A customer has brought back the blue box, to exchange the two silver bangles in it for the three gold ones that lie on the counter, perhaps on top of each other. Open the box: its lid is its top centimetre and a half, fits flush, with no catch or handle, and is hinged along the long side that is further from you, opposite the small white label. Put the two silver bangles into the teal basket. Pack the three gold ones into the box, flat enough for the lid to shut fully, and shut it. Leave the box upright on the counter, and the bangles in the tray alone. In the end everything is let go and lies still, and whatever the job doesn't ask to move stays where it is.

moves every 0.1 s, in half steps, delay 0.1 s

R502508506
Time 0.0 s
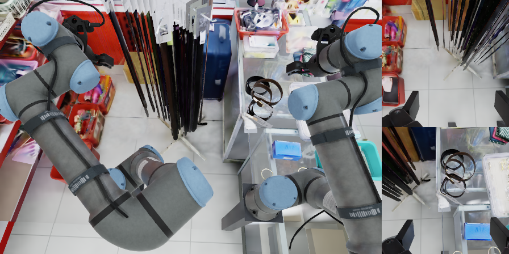C562 R599657388501588548600502494087 L417658398504588547600499493087

R507534523495500497500
R516576547490502495500
R528620569483502492500
R545660574479504494500
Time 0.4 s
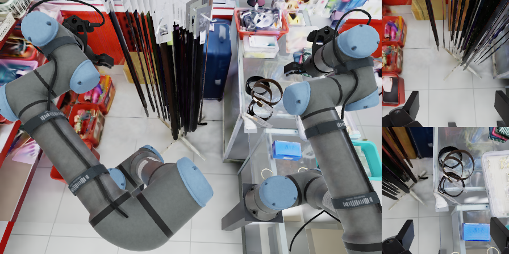C562 R602668395504590543600499493087 L417658398504588547600499493087

R562698569476504495500
R577730550473504493500
R592754521470502496500
R599766483468504499500
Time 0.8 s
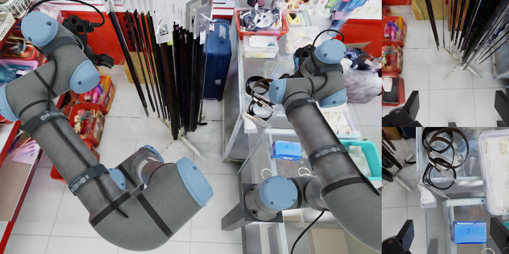C562 R617715404508597525599494492087 L417658398504588547600499493087

R601770446467504501500
R592760409468504503500
R579742377470504505500
R562714355473504508500
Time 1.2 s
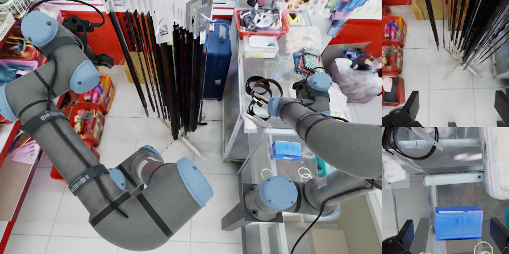C562 R634761387506600505599494490087 L417658398504588547600499493087

R543682348476504509500
R526648355478502511500
R512612371482502509500
R504578399488502508500
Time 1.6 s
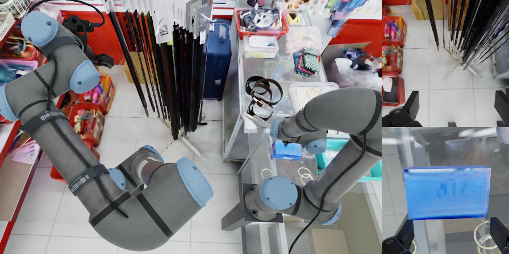C562 R638785364501600493599498489087 L417658398504588547600499493087

R500546437493502504500
R500520473
R500506494
hold
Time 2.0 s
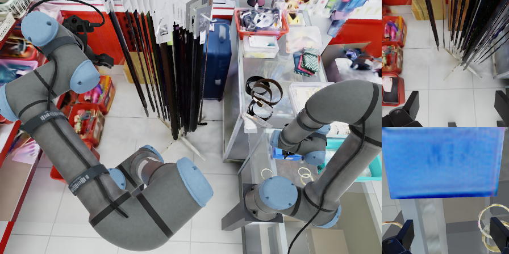C562 R638791356499600490599500488087 L417658398504588547600499493087

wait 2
L501504504
L504518513500504500500
L511540530500510500500
L521564544498516501500
L537586554498520501500
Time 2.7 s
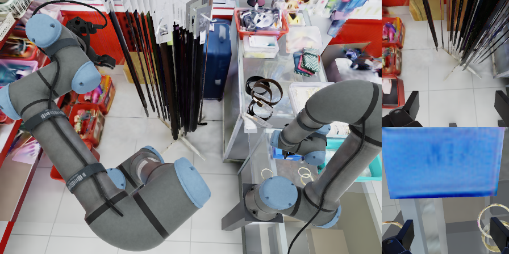C562 R638791356499599490599500488087 L419663403506588547599499488087

L550606558498522499500
L567622559498524499500
L587636554498528499500
L606650542496532501500
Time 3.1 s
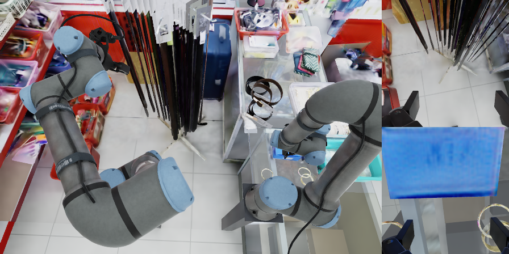C562 R638791356499599490599500488087 L430685413513589544596499473087

L622660525496534501500
L637664504496534501500
L644662479498534501500
L645656455498534501500
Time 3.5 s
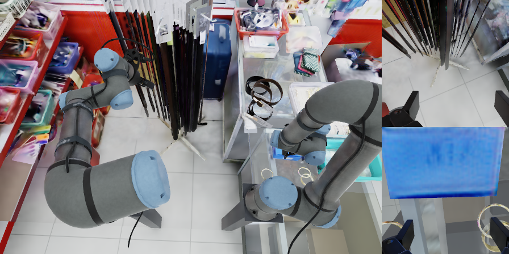C562 R638791356499599490599500488087 L458718414523590538587499451087

L641648434499532502500
L632636416497532503500
L619622401497530503500
L602606393496528501500
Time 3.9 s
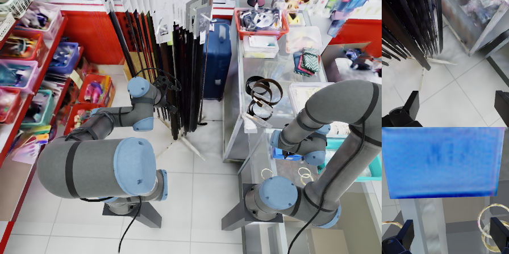C562 R638791356499599490599500488087 L479740401528591532577499436087

L585588392498524501500
L567570401498522501500
L550554415501518502500
L533538436501514502500
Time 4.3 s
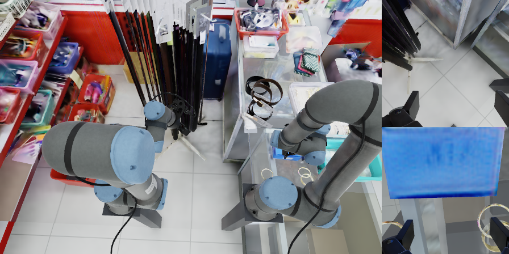C562 R638791356499599490599500488087 L493755381532591527566499425087

L519522459500508500500
L508510483
L503504495
hold
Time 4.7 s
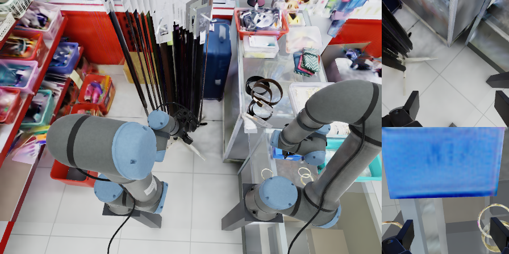C562 R638791356499599490599500488087 L495757378532591526564499423087

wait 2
L506498505
L523494520501504498500
L546490545505510494500
L574486568506516492500
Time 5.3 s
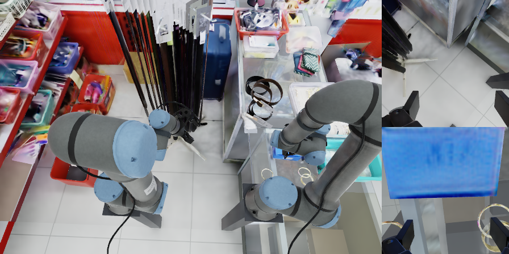C562 R638791356499599490599500488087 L498756381534590526562499422087

L598486586507520490500
L626488596509522487500
L650496600510526485500
L674504595511530482500
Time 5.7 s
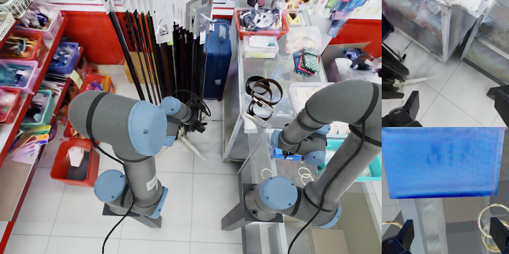C562 R638791356499599490599500488087 L524754400547585525548499412087

L692516586511534480500
L706528571510534478500
L717540551510536478500
L720552527510536478500
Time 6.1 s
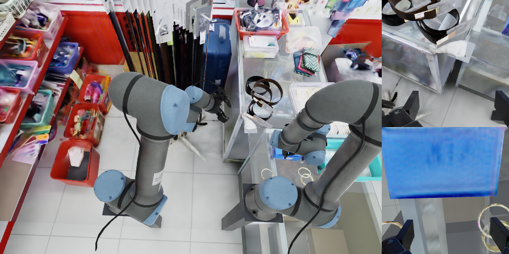C562 R638791356499599490599500488087 L562759412563576518528500404087

L720562503508536479500
L709572481506536479500
L695576460507534481500
L673578443507532481500
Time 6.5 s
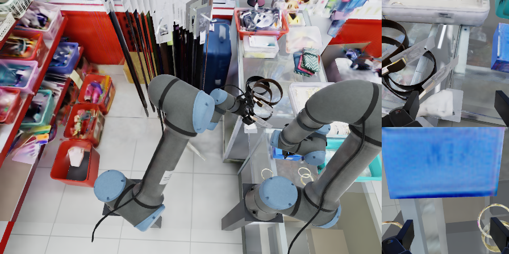C562 R638791356499599490599500488087 L600772408575566506505503400087

L651574433506528484500
L626568432504526486500
L599558438503520489500
L571544450502516491500
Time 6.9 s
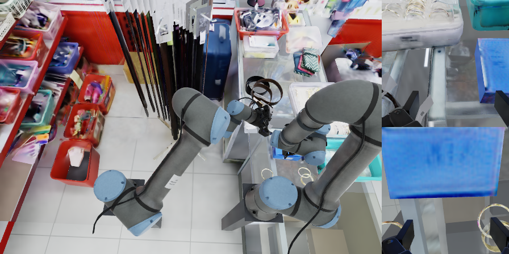C562 R638791356499599490599500488087 L622784397580560496491506401087

L540528467500510494500
L519512486
L505504496
hold
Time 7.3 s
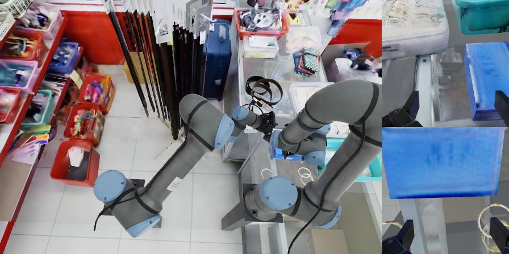C562 R638791356499599490599500489087 L626786394581558493487506401087

hold
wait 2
R492508500 L502504499500498500460
R484516503496500501500 L503508497500498500460
R484516503 L503508497500500500460
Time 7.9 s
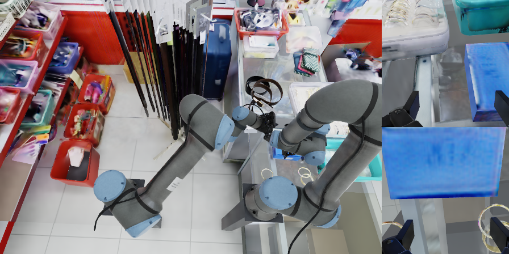C562 R637793356499599489599500489087 L626787394581558494488506401071

R484518503 L503510497500500500460
R482520501498500501500 L505512496500500500460
R484520501 L505512496500500500460
R488520501 L507514496502500499468
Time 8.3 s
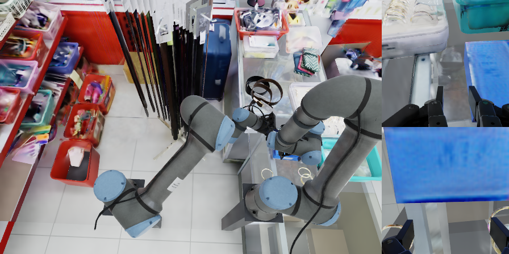C562 R634796357499599487599500489087 L627789393581558494488506401012

R490524503498502501500 L507518494502500499484
R490522503 L505516494500500500492
R492522502 L505516496
R494526502 L505518496
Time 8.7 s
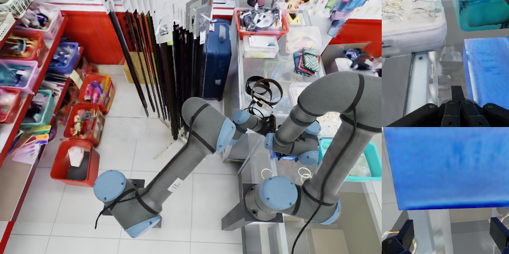C562 R632800357498599487599500488087 L628792392581558493488506401000

R494524502 L503518497
R494524502 L503516497
R495524504 L503518497
R497522503 L505518496
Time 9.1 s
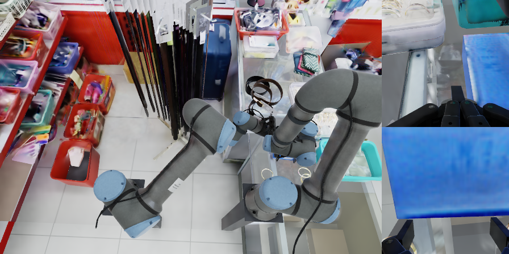C562 R631805357498599486599500488087 L628795391581558493488506401000

R498514507 L503510495
R500508508 L500504492
R501506512 L499502490
R502502514 L498502486
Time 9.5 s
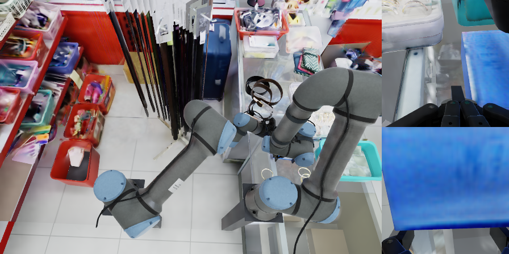C562 R631807358498599487599500488087 L629797390581558493488506401000

R501500510 L498500492
R499500504 L498500494
R500494508 L501498496
R500490508 L501498498
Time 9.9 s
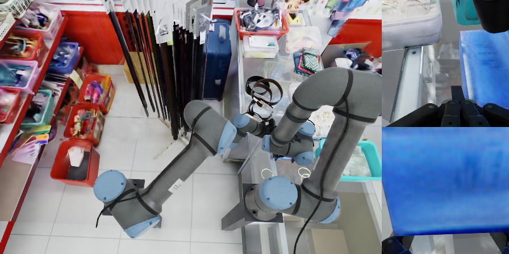C562 R631807359498599486599500488087 L628797390581558494488506401000

R501480510
R501476512 L502500499
R503470516512500499500 L502500499
R503472518520500498500 L502500501
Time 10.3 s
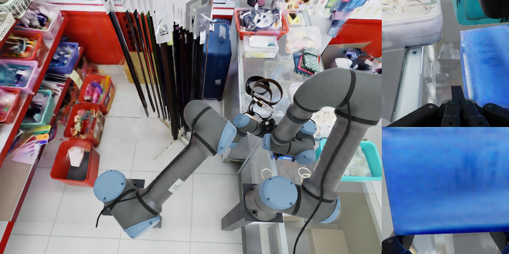C562 R631803359498599487599500488087 L629797390581558494488506401000

R504470522530500495500 L501502502
R503472524532500495500 L502502506
R503472526532500497500 L500504506
R503474526530500497500 L501504504
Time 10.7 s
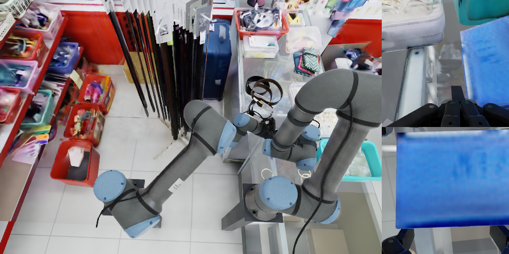C562 R632798363501600506599500488087 L629797392581558494488506401000

R504474522520500498500 L499504504
R503474516508500498500 L502504506
R503474518 L491498511
R502472520 L481494514
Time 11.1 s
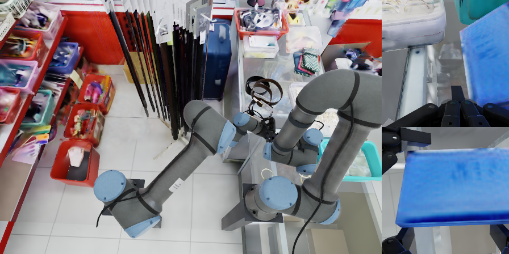C562 R632793367502599514599500488087 L628798393581558493488506401000

R504474522 L471488515
R506474521 L473482514
R509476524 L473482514
R509476524 L475484514
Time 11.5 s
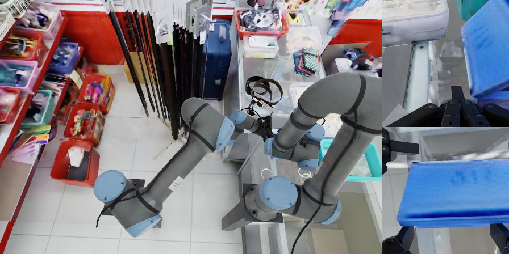C562 R633789370502599514599500488087 L623797395581558493488506401000

R510478526 L475484516
R510480526 L475482516
R508482527 L473482516
R508482527 L473482514
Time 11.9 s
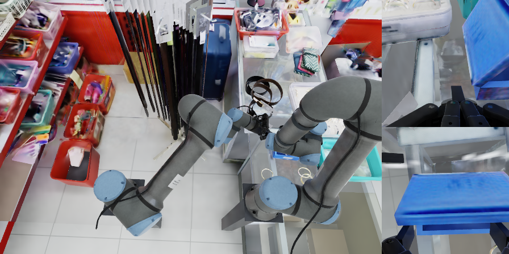C562 R635786375502599514599500488087 L618794397581558493488506401000

R508484529 L473484514
R509486531 L475482514
R508490529 L473482514
R508492529 L473482514
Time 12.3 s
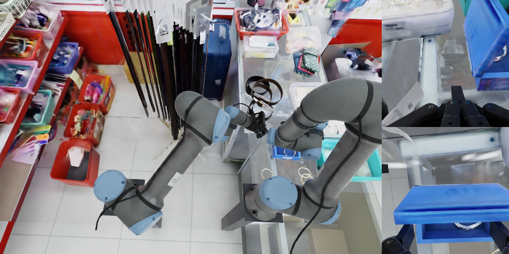C562 R636784379502599514599500488087 L614793399581558493488506401000

R508496529 L473484514
R506496529 L475484516
R503500524 L473484516
R501500518 L473484514
